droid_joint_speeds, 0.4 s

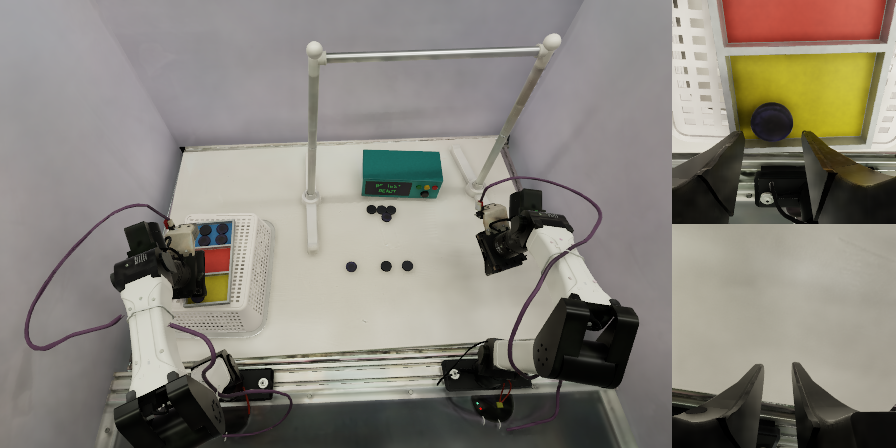R joints -12 78 56 -55 -7 -27, 234 -351 101, 23 6 -97, 26 -97 0, 22. L joints 23 62 55 -62 7 19, 191 377 146, 36 2 -93, 6 -100 1, 40. Camera -112 48 926, 52 -1 -86, -4 -100 -1

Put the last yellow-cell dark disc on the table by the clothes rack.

[0.00, 0.00, 0.00, 0.00, 0.00, 0.00, 0.76, 0.00, -0.01, -0.15, 0.14, 0.00, 0.00, 0.54]
